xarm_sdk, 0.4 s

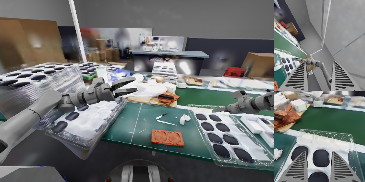R 381 -573 94, 66 7 -75, 8 -100 -2, 81. L 261 38 364, 18 -96 20, -48 9 87, 83. Base. Camera -236 24 613, 87 0 -50, 0 -100 0
right.set_servo_cartesian([381.1, -573.3, 93.8, -178.6, -41.8, 3.7])
right.set_gripper_position(571)
left.set_servo_cartesian([261.1, 37.9, 363.9, 77.1, -26.3, 16.1])
left.set_gripper_position(590)
base.move(0.0, 0.0, 0.0)

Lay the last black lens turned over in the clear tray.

right.set_servo_cartesian([329.8, -572.0, 130.2, -180.0, -40.7, 5.2])
right.set_gripper_position(574)
left.set_servo_cartesian([261.0, 37.9, 363.9, 77.1, -26.2, 16.0])
left.set_gripper_position(600)
